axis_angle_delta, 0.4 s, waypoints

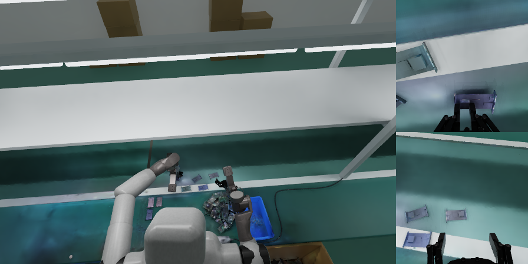R 471 -230 129, 81 13 -57, 16 -99 0, 70. L 571 66 25, 17 1 -98, 12 99 3, 14. Camera -121 -63 1201, 68 -3 -73, -7 -100 -3

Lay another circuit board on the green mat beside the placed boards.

left position: 0.2 0.0 2.0; rotation: -0.82 -0.09 -0.56 0.3; gripper: 0.0
